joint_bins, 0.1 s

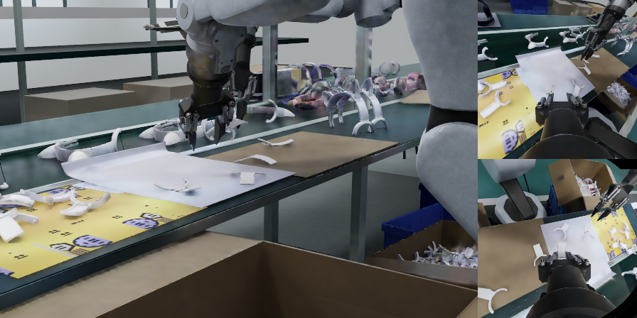R joints 1 44 -36 96 -3 10 -81, 453 -95 100, -3 41 -91, 58 75 31, 26. L joints 8 -18 42 -112 -71 42 16, 435 137 98, 25 -58 -77, -77 -61 21, 44. Camera 38 1253 323, 28 -94 -21, -96 -29 0

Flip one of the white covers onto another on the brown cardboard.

130 131 123 131 117 126 125 42 98 124 162 128 111 128 112 127
